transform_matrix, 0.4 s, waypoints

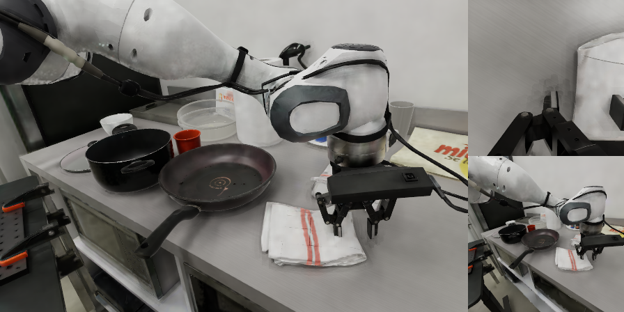R 666 -455 16, 6 -7 -100, -74 67 -9, 54. Camera 261 -674 408, 50 75 -44, 80 -59 -9
matrix: -0.673 -0.738 0.056 0.666 -0.739 0.669 -0.075 -0.455 0.018 -0.092 -0.996 0.016; gripper: 0.054

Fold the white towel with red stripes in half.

matrix: -0.660 -0.750 0.053 0.662 -0.752 0.658 -0.049 -0.452 0.002 -0.072 -0.997 0.019; gripper: 0.055
